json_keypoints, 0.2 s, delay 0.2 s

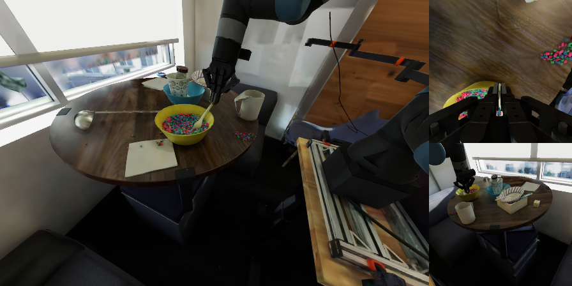R 531 43 105, 5 27 -96, -98 21 0, 3. Camera 387 446 292, 22 -71 -67, -92 -38 10
{"arm": {"points": [524.8, 10.7, 220.9, 542.5, 40.1, 105.3, 520.1, 45.0, 105.4]}}

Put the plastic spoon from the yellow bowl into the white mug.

{"arm": {"points": [511.8, 8.8, 319.9, 520.9, 1.4, 200.1, 501.3, 5.7, 200.0]}}
